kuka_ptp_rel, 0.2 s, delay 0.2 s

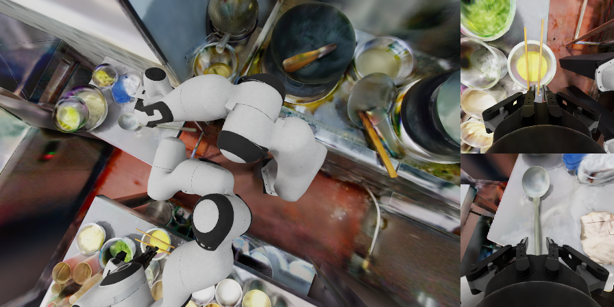R joints 57 31 8 -103 31 149 -86, 283 413 118, -15 44 -89, 96 -13 -23, 42. L joints 78 -64 79 -143 67 103 0, -408 384 134, -1 -4 -100, 94 -33 0, 18. Camera -8 -32 864, 12 7 -99, 1 -100 -7

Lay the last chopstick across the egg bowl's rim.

R: PTP_REL {A1 -0.06, A2 -0.06, A3 0.02, A4 -0.10, A5 0.03, A6 0.03, A7 -0.08}
R: GRIP(42.1)
L: PTP_REL {A1 -0.04, A2 -0.20, A3 0.01, A4 0.01, A5 0.10, A6 -0.15, A7 -0.05}
